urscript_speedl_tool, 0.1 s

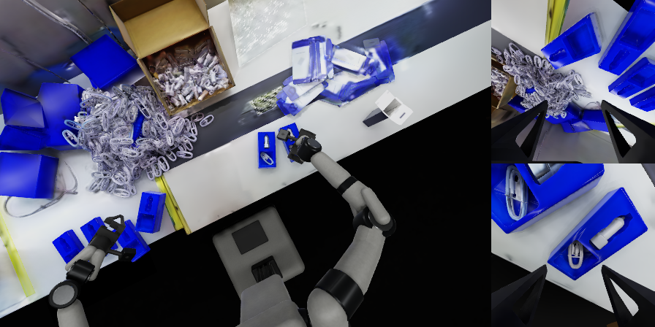R 228 1016 173, -2 100 -1, 44 2 90, 89. L -469 871 -134, -8 90 43, -59 31 -74, 89. Camera 1079, 0 99 11, 100 0 0

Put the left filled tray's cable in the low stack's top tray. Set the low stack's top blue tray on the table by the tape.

speedl(in_tool([0.000, 0.000, 0.000, 0.00, 0.00, 0.00]), a=5) # right
rq_move(3) # right
speedl(in_tool([0.045, 0.079, 0.094, -0.17, 0.03, 0.12]), a=5) # left
rq_move(3) # left
